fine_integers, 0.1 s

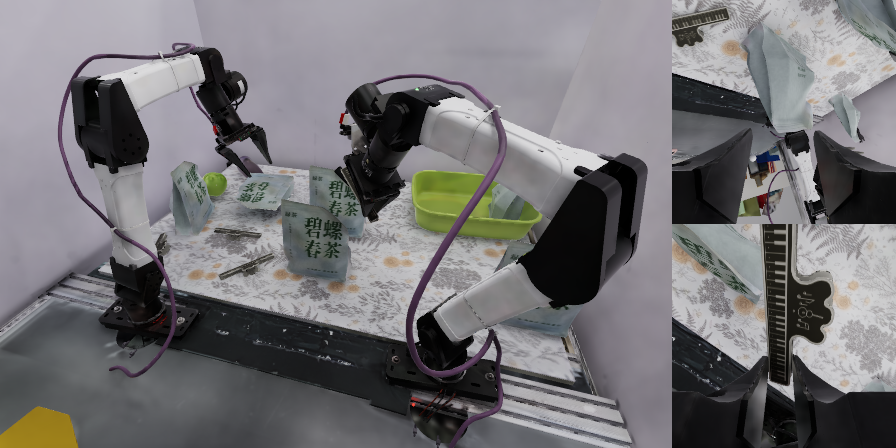R 184 -138 234, 52 30 -80, 58 -81 7, 19. L 298 148 245, 5 -39 -92, 68 -66 31, 55. Camera -365 -186 576, 80 17 -57, 20 -98 -1
18383,-13753,23422,-27235,-9052,-9305,1878,29798,14755,24498,25508,10204,-1469,5505

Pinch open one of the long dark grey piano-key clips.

14848,-10393,27804,-23095,-15118,-10761,0,26686,16588,23274,26557,5852,-328,5560
